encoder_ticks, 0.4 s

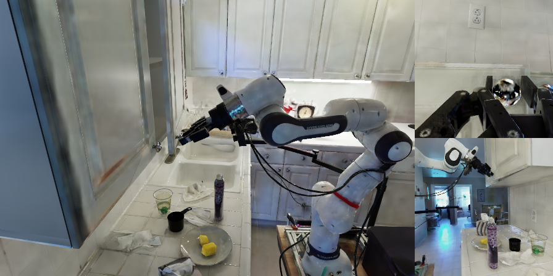R joints -7 -32 13 -122 3 149 4, 564 90 515, 85 2 -53, -3 100 -1, 34. Camera 473 861 820, 2 -93 -37, -100 -2 0
1970,1680,2199,660,2085,3744,2094,34

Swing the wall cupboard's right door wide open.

2139,1541,2034,554,2182,3715,1882,0
